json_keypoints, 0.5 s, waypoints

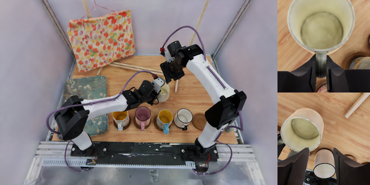R 342 -147 224, 33 16 -93, 43 -90 0, 46. L 283 -65 139, 56 -60 -57, -73 -69 0, 16. Camera -117 12 856, 51 2 -86, 2 -100 -2
{"right": {"points": [302.4, -165.4, 335.6, 327.9, -116.5, 223.9, 356.1, -176.6, 223.8]}, "left": {"points": [215.8, 6.6, 207.4, 270.4, -77.6, 139.1, 296.3, -53.2, 139.0]}}

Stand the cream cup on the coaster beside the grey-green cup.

{"right": {"points": [302.6, -165.4, 335.8, 328.3, -116.9, 224.2, 356.2, -176.1, 224.1]}, "left": {"points": [215.1, 7.4, 210.5, 276.4, -71.1, 142.9, 290.8, -57.3, 142.9]}}
